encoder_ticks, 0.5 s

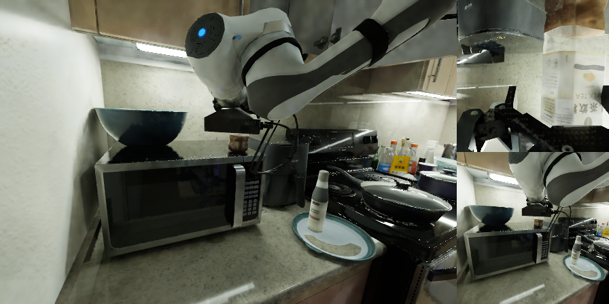R joints 17 8 13 -106 -79 110 110, 677 130 405, 65 -67 -34, 71 70 -3, 88. Camera 169 468 413, 85 -48 -21, -48 -88 5
2239,2144,2193,836,1152,3304,3300,88

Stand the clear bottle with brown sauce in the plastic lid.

2231,2174,2186,865,1135,3330,3314,88
